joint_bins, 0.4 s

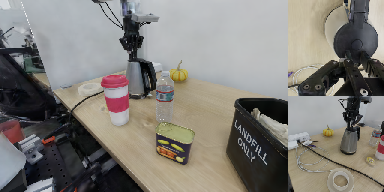R joints 14 13 2 -117 1 130 -81, 565 155 202, -1 0 -100, -100 -8 1, 24. Camera 133 -412 336, 59 68 -45, 74 -67 -3

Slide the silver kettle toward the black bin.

116 119 123 123 130 125 116 130
